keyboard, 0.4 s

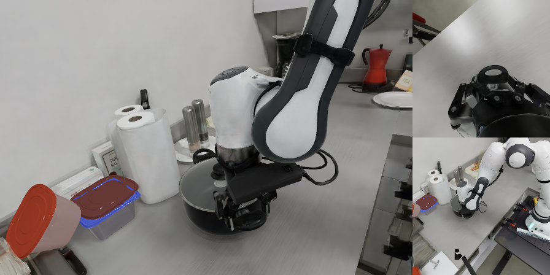R 41 437 413, 4 100 -6, -95 2 -31, 83. Camera 529, -6 45 89, 99 13 0

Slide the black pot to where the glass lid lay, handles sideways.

> d7 w46 e13 x40
